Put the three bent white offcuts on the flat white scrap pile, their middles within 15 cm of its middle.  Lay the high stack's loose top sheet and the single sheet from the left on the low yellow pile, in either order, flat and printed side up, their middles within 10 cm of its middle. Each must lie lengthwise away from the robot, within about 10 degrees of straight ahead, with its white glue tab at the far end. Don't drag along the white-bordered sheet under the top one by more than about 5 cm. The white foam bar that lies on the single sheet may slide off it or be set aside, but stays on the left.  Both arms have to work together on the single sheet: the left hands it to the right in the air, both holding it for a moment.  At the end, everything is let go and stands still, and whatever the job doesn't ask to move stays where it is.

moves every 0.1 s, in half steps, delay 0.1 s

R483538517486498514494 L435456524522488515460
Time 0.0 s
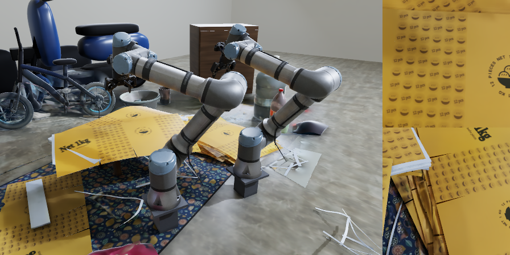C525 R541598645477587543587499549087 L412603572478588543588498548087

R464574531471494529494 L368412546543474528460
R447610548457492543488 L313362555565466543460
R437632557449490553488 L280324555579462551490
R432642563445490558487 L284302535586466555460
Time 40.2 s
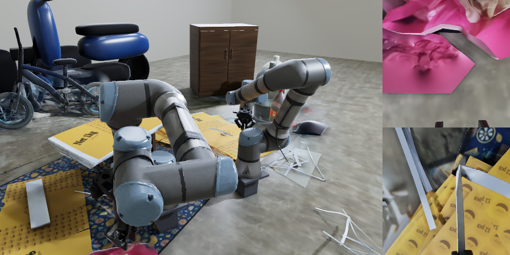C525 R588683627500600500405500532006 L461642377485598510552499585029

R714498415500514500493
R708502398500514500493
R702504382500512500493
R693512370500510500493
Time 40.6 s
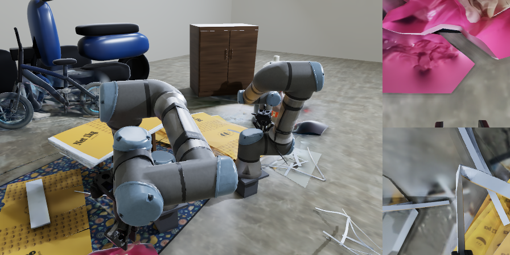C525 R611683619500600500407500537006 L461642377485598510552499585029

R685518360500510500493
R677528353500508500493
R673536347500506500493
R665548344
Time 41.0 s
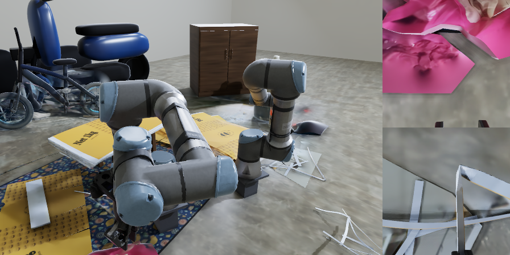C525 R634685603500600500408500540006 L461642377485598510552499585029

R660558342
R646574349
R634586357
R608608384
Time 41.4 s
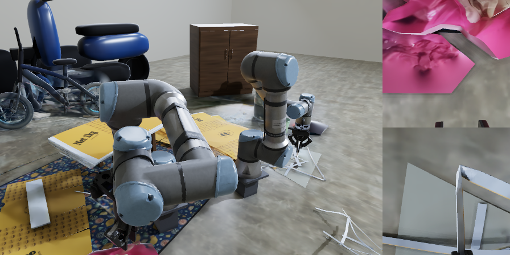C525 R653692584500600500409500541006 L461642377485598510552499585029

R586626407
R557644439
R533658461
R515638478
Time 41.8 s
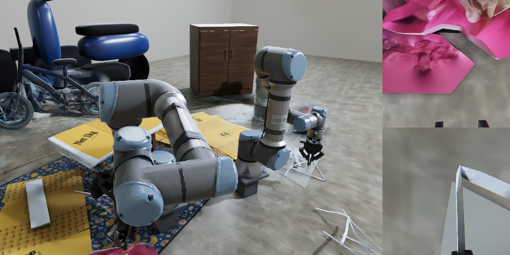C525 R665706573500600500409500541006 L461642377485598510552499585029

R506614490
R502580494
R501554498
R500532500
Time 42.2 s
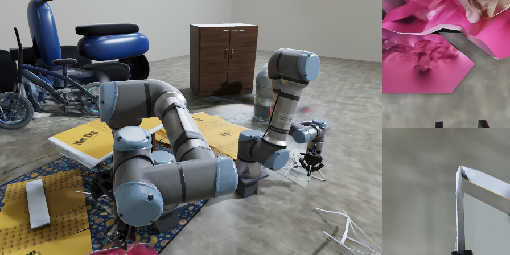C525 R666721571500600500409500541006 L461642377485598510552499585029

R500518500
R500510500
R500504500
hold
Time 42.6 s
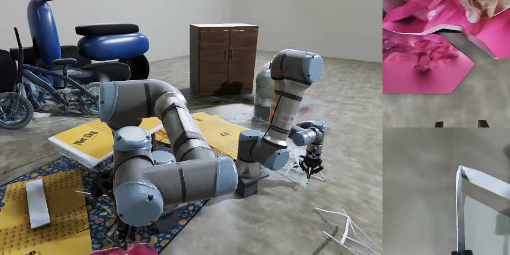C525 R666724570500600500409500541006 L461642377485598510552499585029

hold
hold
hold
R500498500500500500538
R500496500500500500538
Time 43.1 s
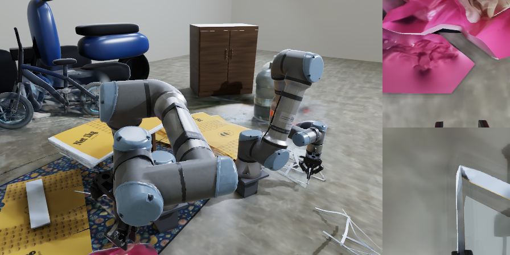C525 R666724570500600500409500542006 L461642377485598510552499585029

R500492500500500500538
R500486500500500500538
R500460500500500500529
R502434501500500500515
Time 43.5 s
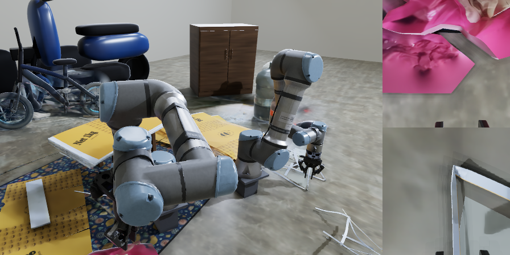C525 R666723570500600500409500542036 L461642377485598510552499585029

R502394501
R502362501
R456380534499486502500
R408408569500472504500
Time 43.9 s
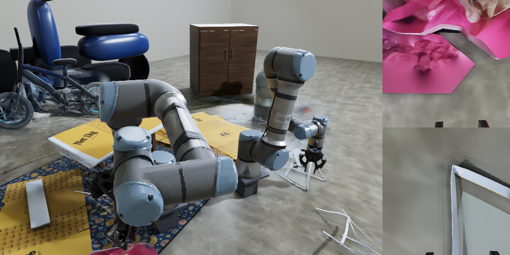C525 R666712570500600500409500541044 L461642377485598510552499585029

R366440600500458504494
R336464620500448506494
R321476627498444506491
R314482628497442507491
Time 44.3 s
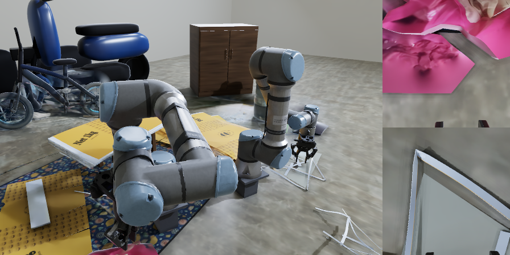C525 R653703581498600500404498527042 L461642377485598510552499585029

R308486626497442507494
R305488623497440507495
R301490617497440507500
R296490613495440507500
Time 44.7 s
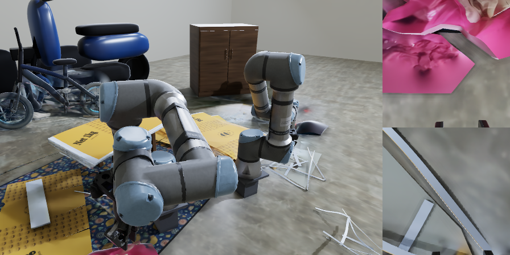C525 R630701597496600498400496503035 L461642377485598510552499585029

R293492603495440507500
R290492595495442507500
R285494581495442507500
R281494568493444506500
